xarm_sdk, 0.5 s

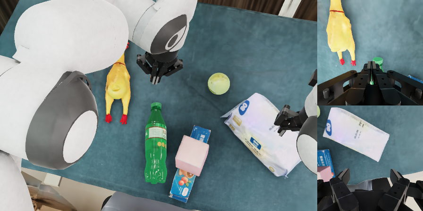R 369 -256 244, 0 0 -100, -28 -96 0, 75. L 531 106 137, -17 15 -97, 15 -97 -18, 1. Camera 14 6 1037, 43 8 -90, 17 -98 0
right.set_servo_cartesian([369.1, -256.0, 244.4, 179.9, -0.1, -16.5])
right.set_gripper_position(751)
left.set_servo_cartesian([531.2, 106.1, 137.1, -169.8, 8.1, 10.1])
left.set_gripper_position(12)

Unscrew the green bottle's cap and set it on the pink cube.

right.set_servo_cartesian([369.2, -255.9, 244.6, 179.9, -0.1, -16.4])
left.set_servo_cartesian([454.4, 108.4, 134.9, -187.4, 9.2, 8.6])
left.set_gripper_position(555)
